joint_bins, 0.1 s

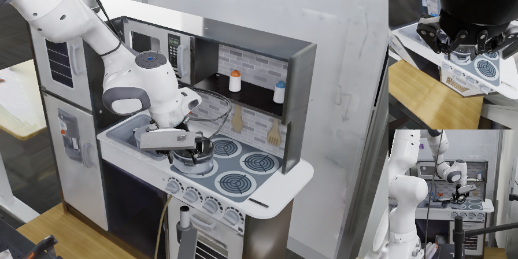R joints -15 24 -8 -126 32 164 -80, 563 -259 76, 30 0 -95, 45 -88 14, 62. Camera -218 -887 778, 68 52 -52, 60 -80 0

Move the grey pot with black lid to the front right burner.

127 129 129 128 128 129 128 173
